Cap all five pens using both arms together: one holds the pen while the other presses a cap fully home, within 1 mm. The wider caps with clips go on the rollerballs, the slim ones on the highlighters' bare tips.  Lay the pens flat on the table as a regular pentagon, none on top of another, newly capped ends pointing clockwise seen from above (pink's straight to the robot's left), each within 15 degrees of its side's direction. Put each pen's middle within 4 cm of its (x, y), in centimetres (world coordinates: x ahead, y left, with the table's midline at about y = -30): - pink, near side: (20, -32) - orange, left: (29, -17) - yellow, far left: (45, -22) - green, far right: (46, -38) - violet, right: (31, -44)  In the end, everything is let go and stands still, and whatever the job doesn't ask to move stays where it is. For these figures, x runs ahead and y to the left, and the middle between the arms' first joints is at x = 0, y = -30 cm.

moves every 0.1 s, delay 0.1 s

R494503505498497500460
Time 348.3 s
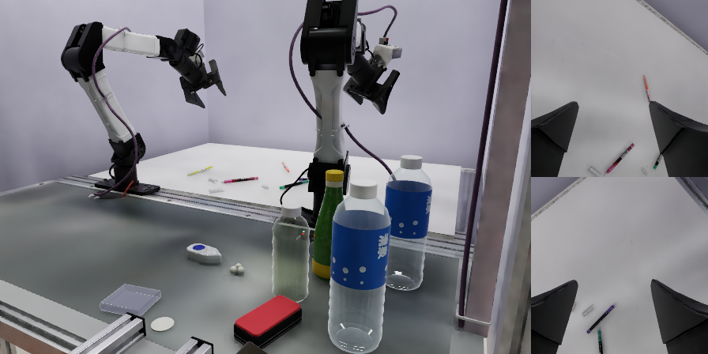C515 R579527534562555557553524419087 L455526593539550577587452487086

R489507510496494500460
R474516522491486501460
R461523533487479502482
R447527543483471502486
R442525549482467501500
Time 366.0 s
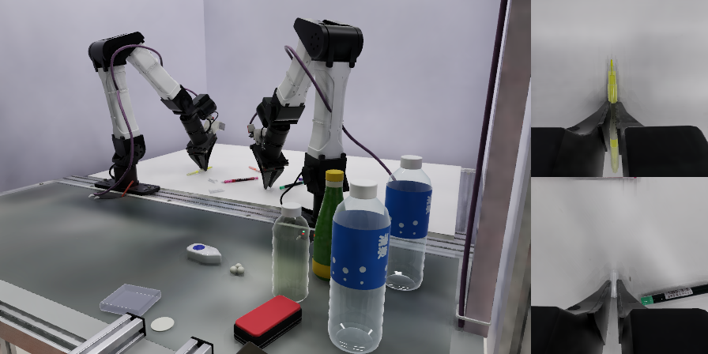C515 R502584521475586544588501547009 L446583577523584549590501457009

R483433541520473502493 L521443477488527491492
R474429560530460503493 L531445465482541486492
R473436574539450500493 L534454460481550482492
R473443580546444497493 L534459460482554479492
R472449584553443494493 L530467469487548479492
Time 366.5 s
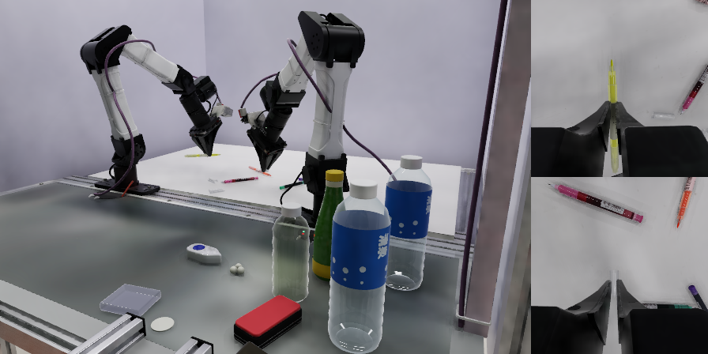C515 R498573533458579545562489578009 L455568568548586519565480426009

R471446587559443494493 L528473477491541481492
R470444588565445493493 L522476486496529484492
R471442588569447493493 L519477494499519487492
R472447579565455493493 L513478500501511490492
R473450570559462493493 L511479503502506492492
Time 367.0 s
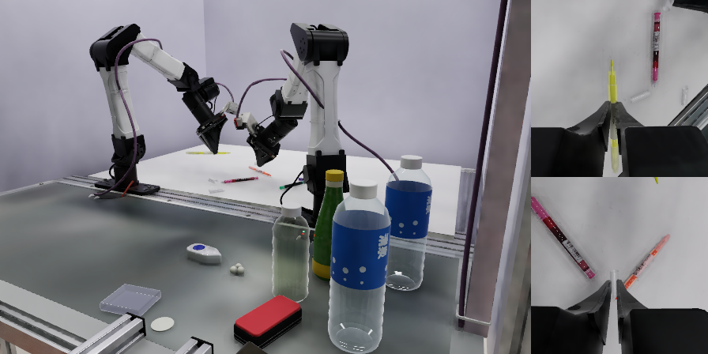C515 R492574556435561545506445583009 L461566562559580492534466412009

R470450553549472495493 L509481504502504493492
R469449540540479498493 L508481504501503494492
R473448529530486501493 L508481505501502494492
R476449523523491503493 L508481505501502494492
R480452521519494504493 L507484504501501494492
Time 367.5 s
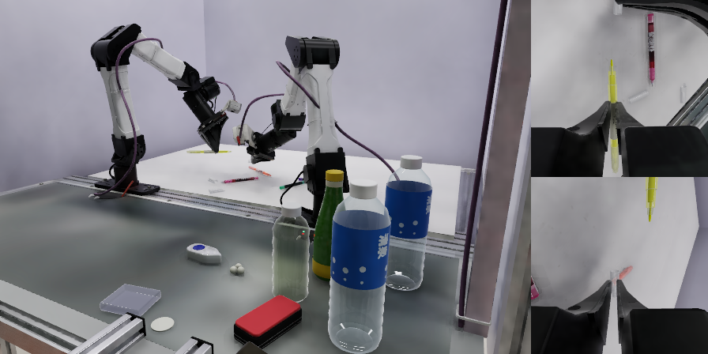C515 R487574564429553546484424564009 L462564563561579491531466411009

R485455520516496505493 L503490502501501496492
R488457520515497505493 L500495500
R489458519514498505493 L500496500
R489458519513498505493 L500497500
R490459518513498505493 L500497501
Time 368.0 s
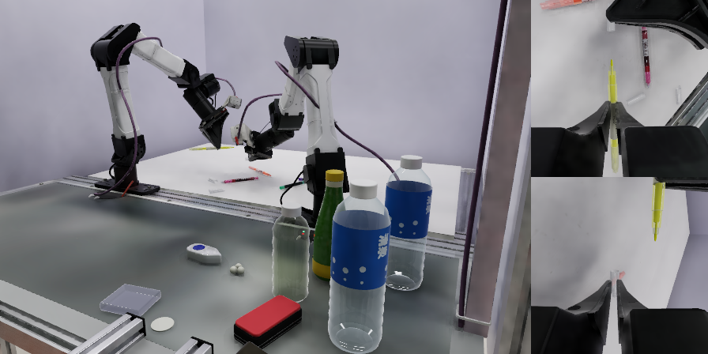C515 R485572565427551546483422560009 L464562563563577490529464411009

R490462516512498504493 L500497501
R493471511509499503493 L500498501
R496482505505499502493
R499488501
R501492500
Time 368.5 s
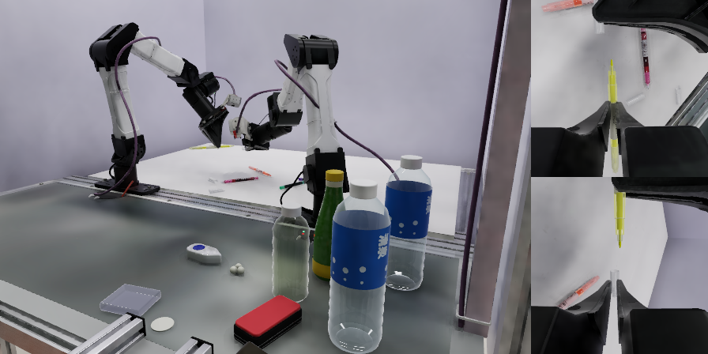C515 R482564570425544549484416551009 L464561563564576490528465411009

R502493500
R502496500
hold
R502502500
R502503500
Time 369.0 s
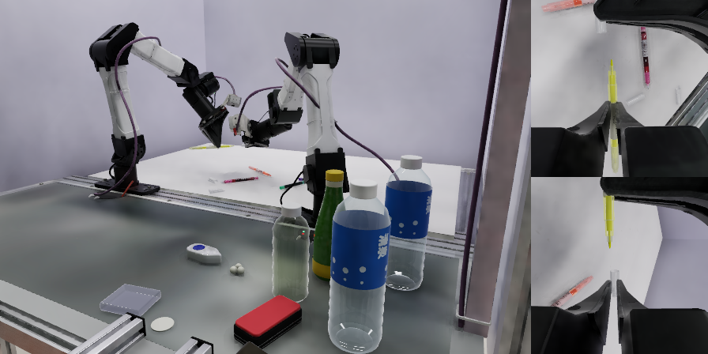C515 R482562570424543550485415550009 L464561563564576490528465411009

R502503500
R502503500
R501503500
R501503500
R501503500
R501503500
R501503500
R498502498
R496501496
R493500493499502500493
R490499491
R489498489
R490499489499503500493
R496503491499504500493
R500507493498504500493
R502508494498503500493
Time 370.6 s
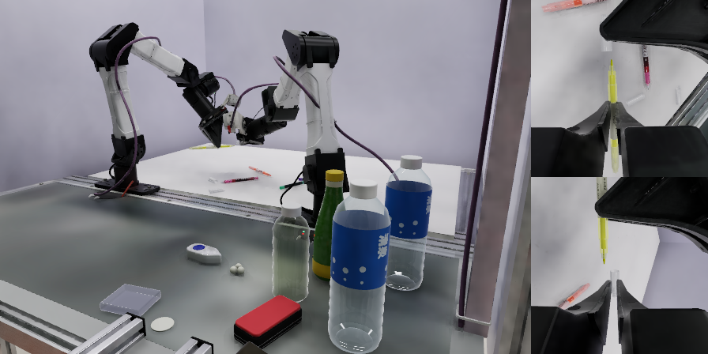C515 R478560568424542550485414549009 L464561563564576490528465411009

R502507495498503500493
R501506495
R501506495
R501505495
R500502497
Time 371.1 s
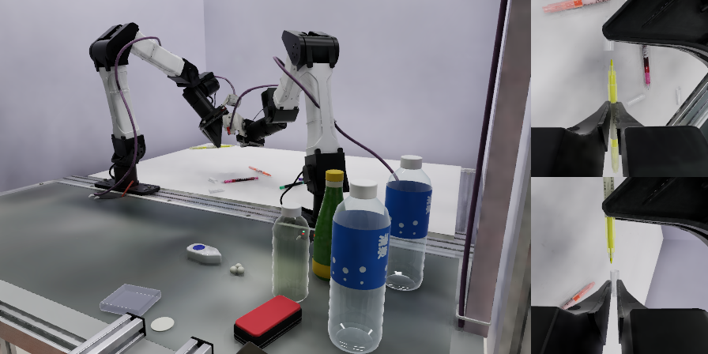C515 R479562567426544551485415551009 L464561563564576491528465411009

hold
R499498500
R500499500
hold
hold
